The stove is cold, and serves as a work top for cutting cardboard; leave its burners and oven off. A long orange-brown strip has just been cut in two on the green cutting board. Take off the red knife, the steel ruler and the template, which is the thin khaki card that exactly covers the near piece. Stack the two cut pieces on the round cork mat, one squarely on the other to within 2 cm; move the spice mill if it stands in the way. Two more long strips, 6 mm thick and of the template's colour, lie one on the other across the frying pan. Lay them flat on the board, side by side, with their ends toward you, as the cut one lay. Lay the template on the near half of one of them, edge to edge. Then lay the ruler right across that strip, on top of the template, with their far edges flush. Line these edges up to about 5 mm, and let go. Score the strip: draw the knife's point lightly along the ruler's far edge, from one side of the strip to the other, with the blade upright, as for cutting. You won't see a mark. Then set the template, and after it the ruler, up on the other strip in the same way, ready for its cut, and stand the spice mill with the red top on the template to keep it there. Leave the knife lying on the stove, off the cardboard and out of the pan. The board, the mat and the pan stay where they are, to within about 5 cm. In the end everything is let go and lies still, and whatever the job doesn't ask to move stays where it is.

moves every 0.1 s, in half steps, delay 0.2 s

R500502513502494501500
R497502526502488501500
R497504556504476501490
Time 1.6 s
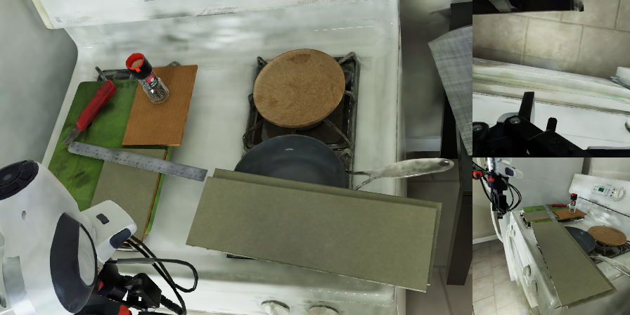C557 R393696296495598479400494500088e436594203

R494506585506466502490
R493506583506470502492
R493510593504466501492
R493510602506462502492
R494508597506464502494
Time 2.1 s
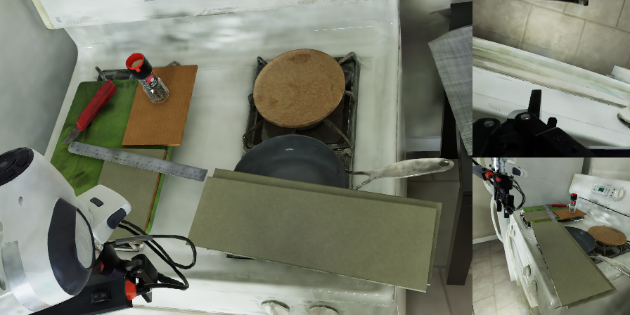C557 R392697305497598482401494484077e435593210

R495508603505464504492
R496508609506460502492
R495508600506464502492
R493508606506462502492
R493510609506460502492
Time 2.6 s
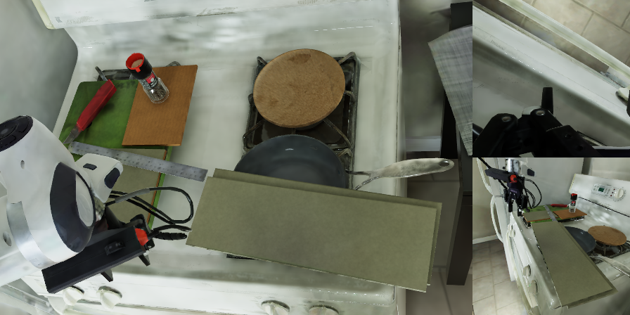C557 R391698320499599485408493462062e432593223

R495508603506462502494
R495508606506462502492
R496508612508460503492
R495506603508462503494
R494508607509462502500
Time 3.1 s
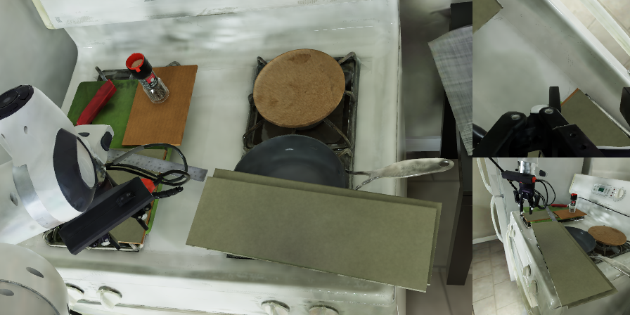C557 R390700335500599489419494441046e430595236

R493508612509460502500
R493508602507462501500
R494508607509462502500
R494508610509460502500
R495508606508462503500
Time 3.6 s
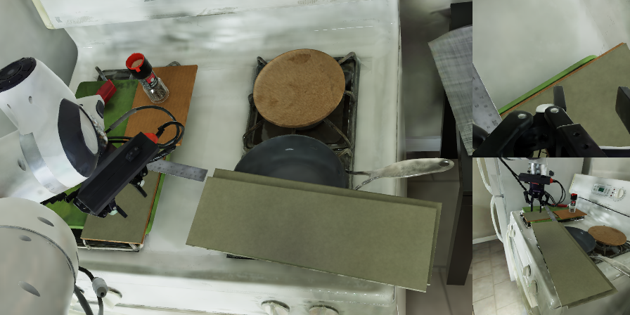C557 R389701352501600494437496422046e428600248

R496506599506466502500
R496506589506470502500
R496504576507474501500
R496502566506478499500
R497500556504482501500
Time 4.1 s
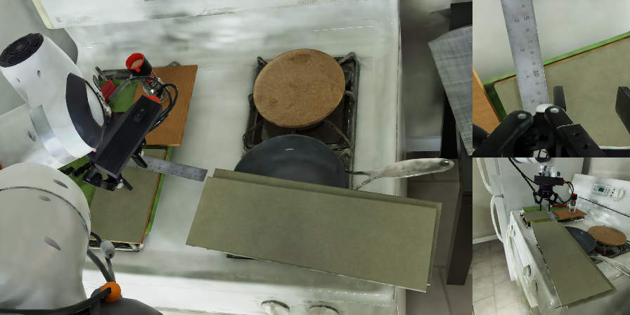C557 R388702365500600497452497412046e427604257

R498500547504486501500
R501500541504488501500
R500500538503488500500
R500498538503488500500
R500498538503488500500
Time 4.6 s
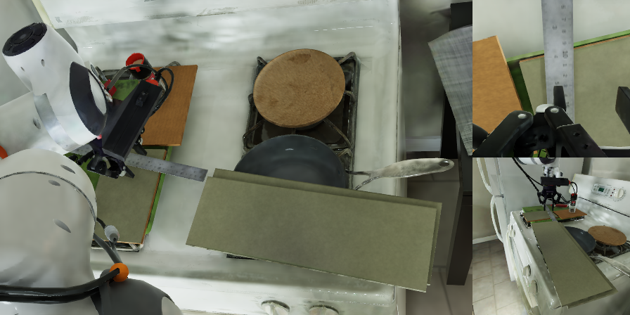C557 R387703370500600498459498409046e427607261

R501498534503490500500
R502498527503492500500
R501498521501494498500
R502498517
R502496517
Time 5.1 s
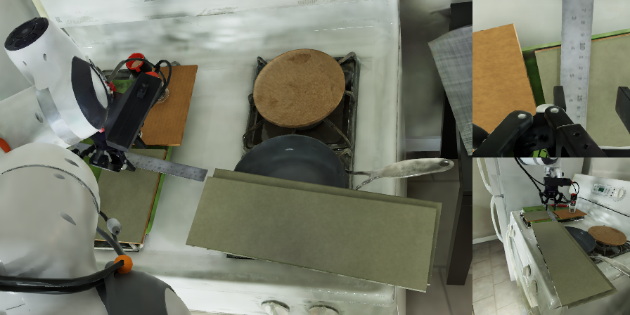C557 R387703373499600499462499407046e427608264

R502496514
R501498511
R501498506
hold
hold
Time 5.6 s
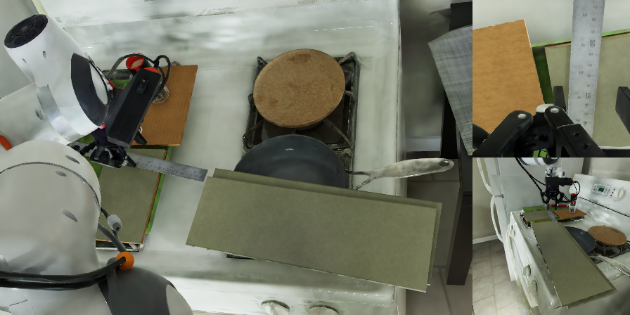C557 R387703376500600500464500407046e426609265

hold
hold
hold
hold
R504506498
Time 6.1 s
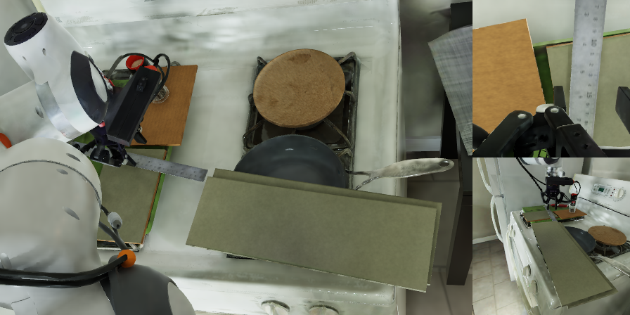C557 R388703375500600499464499407046e427609265

R507512495
R512524491
R515532491
R515534491
R512534494
R508530496
R507526498506500502500
R503520500506500502500
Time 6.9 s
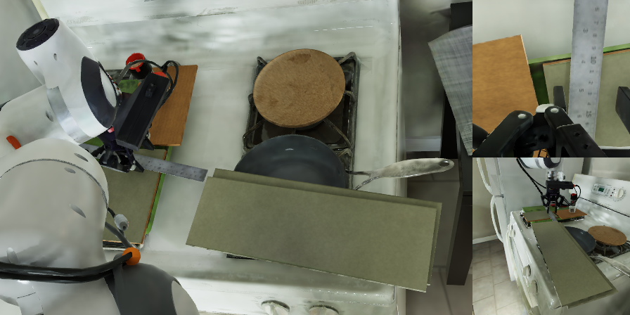C557 R390708374501600497464497407046e427610266

R502520501506500502500
R502520501506500502500
R500518503506500502500
R500518503506500502500
R500514503506500502500
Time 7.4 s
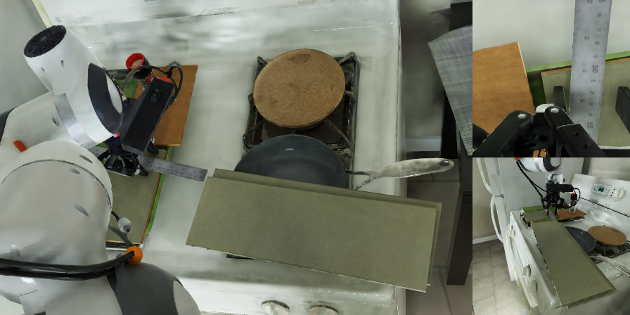C557 R390710373501600497464497407046e427610266

R500510503506500502500
R500510503506500502500
R500510503506500502500
R500510503506500502500
R501508498
R502508497
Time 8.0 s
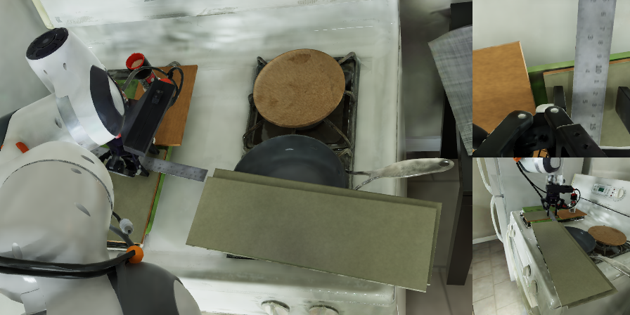C557 R390711374500600499464499407046e427610266

R502508494
R502506494
R502506494
R502506494
R502506494
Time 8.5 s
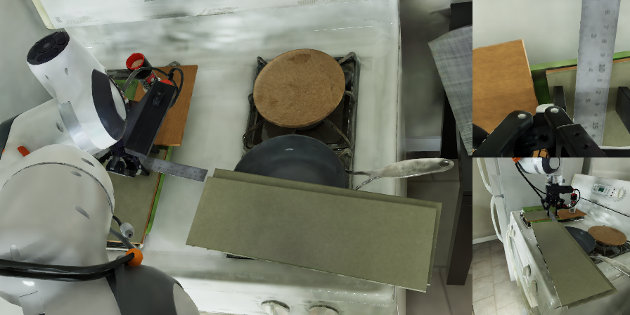C557 R390711374499600501464501407046e428609265

R502506494
R502506494498502499460
R502506494498502499460
R502508494498502499460
R502510497497502500467
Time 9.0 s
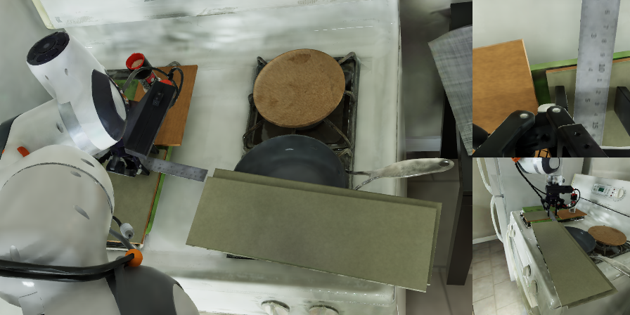C557 R390711374499600501465501406030e428609265

R502510501497502500474
R502510501497502500474
R502510501497502500474
R502510501
R502510501
R502510501
R502510501
R502510501
R502510501
R502510501
R502510501
R502510501
R502510501
R502510501
R502510501
R502510501
R502510501
R502510501
R502510501
R502510501
R503510500497500500490
R503508500497498500490
R505506497497494500490
R507504495497488500490
R507498491497486500490
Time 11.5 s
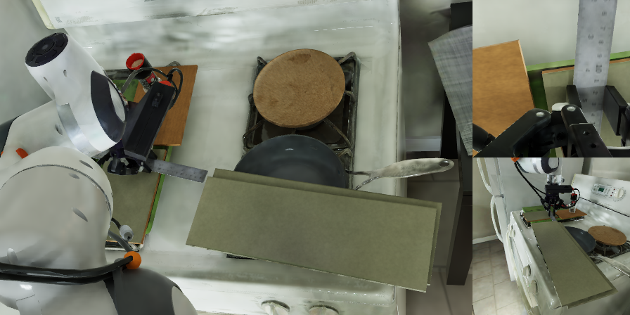C557 R390711374499600501465501406026e428608264

R509492489497484500490
R513466487497486500490
R517440485497488500490
R539406483497492500490
R556376481
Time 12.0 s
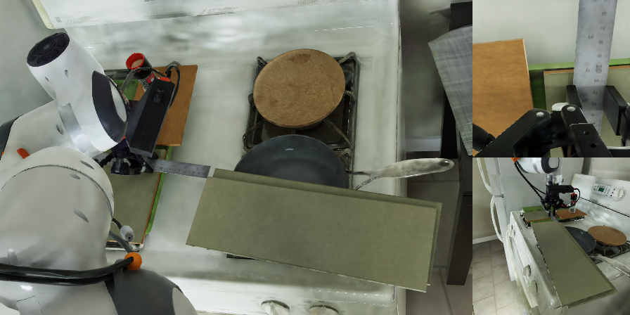C557 R393710373500600501474501403026e429607262

R573382479
R579400478
R583424476
R556448478
R556462478498498503490
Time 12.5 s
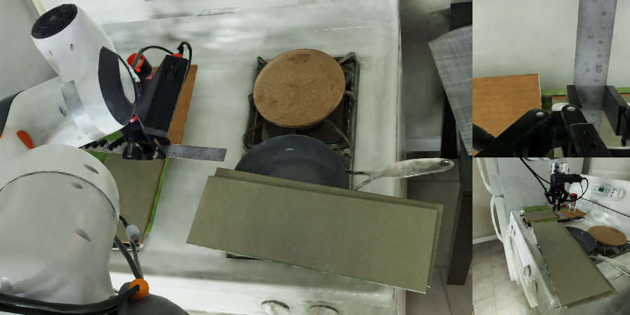C557 R406696372501600501476501403026e432603257

R560468476
R574470474498496503490
R560468479
R563468481
R565468482502496504490
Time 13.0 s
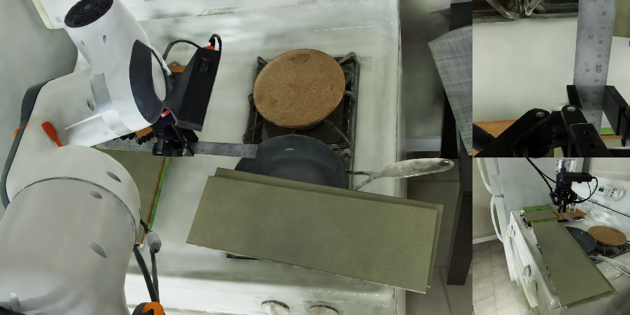C557 R422696369501600500478500403026e435601253

R573468481
R558468485
R561468487503498505490
R564468490503496505490
R574470490503496505490
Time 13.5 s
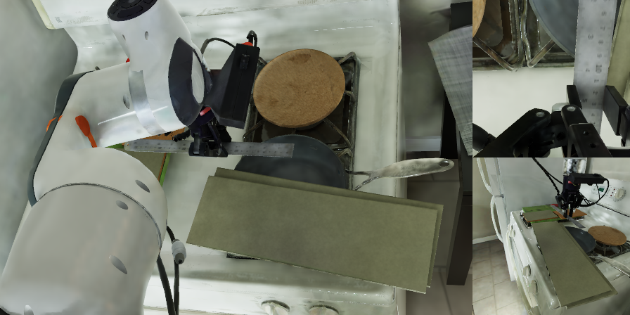C557 R435695366501600498479499402026e438600250

R556470493505498504490
R559470493505498504490
R562470493505498504490
R572470493506496505490
R557470496506498505490
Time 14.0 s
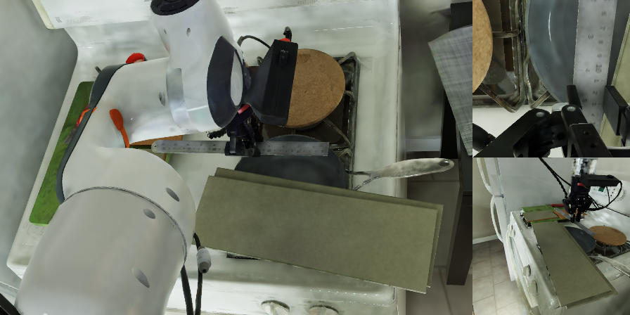C557 R450695364502600498481498402026e441599249

R562470496506498505490
R565470495505498504490
R573470494505496504490
R555470498505498504490
R560474499506498505490
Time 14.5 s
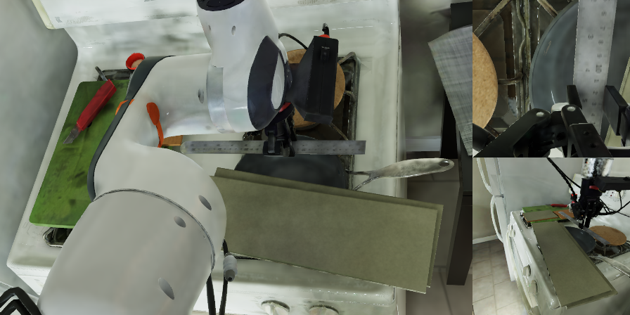C557 R467695361501600498483499401026e443599248

R563478501506496505490
R557480502506496505490
R545496505505498504490
R530510511505498504490
R512508514
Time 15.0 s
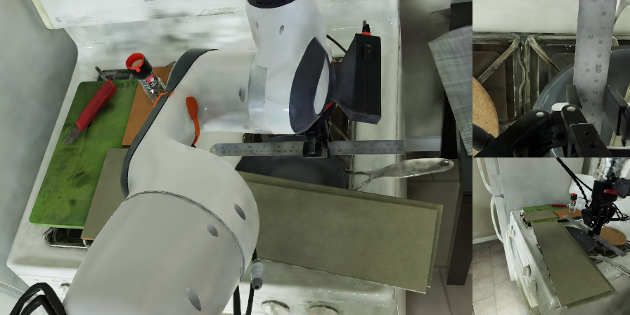C557 R479696358501600499485499401026e446599248

R501514518
R496512518505500504490
R494508518505500504490
R495506516505502504490
R494502518505502504490
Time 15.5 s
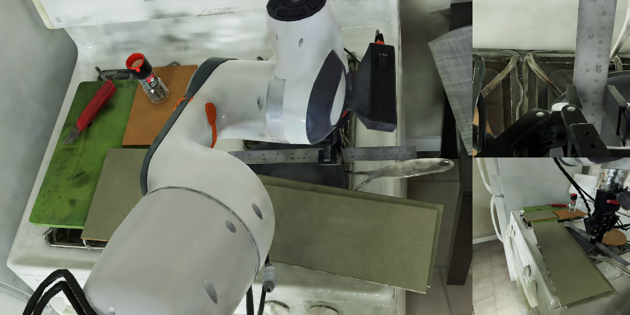C557 R481702358501600499486499401026e447600249

R494498518505502504490
R495496519505502504490
R495496519505502504490
R496496518
R496496518
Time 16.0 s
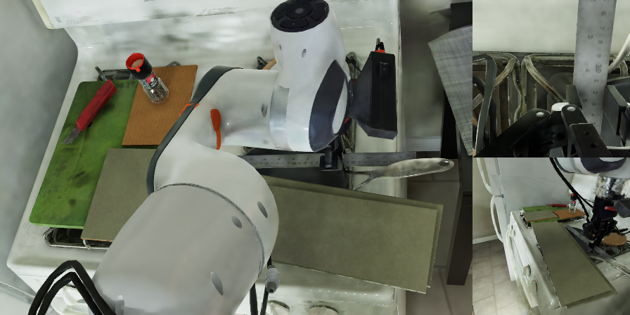C557 R480706358501600499485499401026e447600250

R496496518
R495496516
R495496516
R496496515503500502515
R496496515503500502515
R496496515503500502515
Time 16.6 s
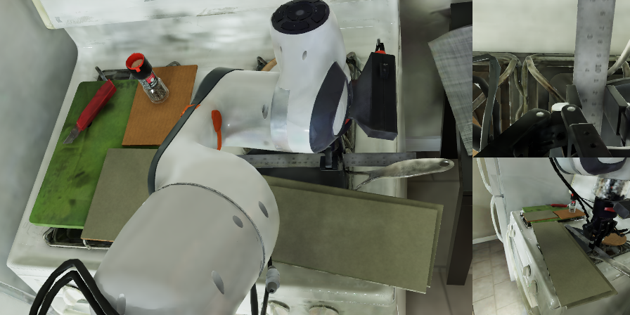C557 R480706358501600499485499401026e447600250

R496494515502500504508
R496490512
R500488510
R501488508
R501490506
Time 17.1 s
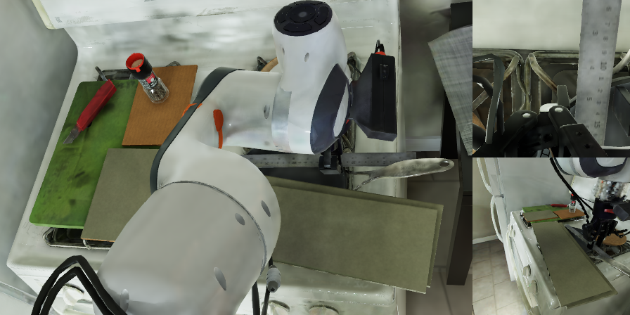C557 R480706360499600501485500401041e447601251

R499494502
hold
R497500495
R498500493
R499500494
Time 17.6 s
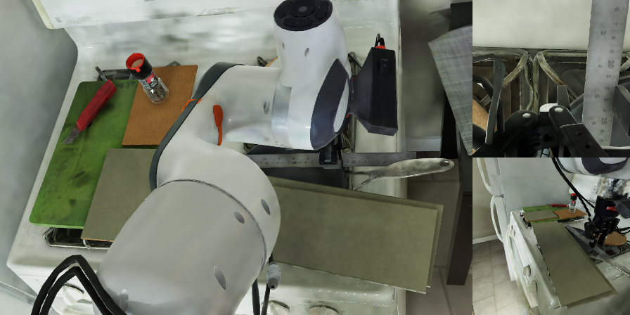C557 R480706361499600501485501401041e447601251

hold
hold
hold
hold
R498482499
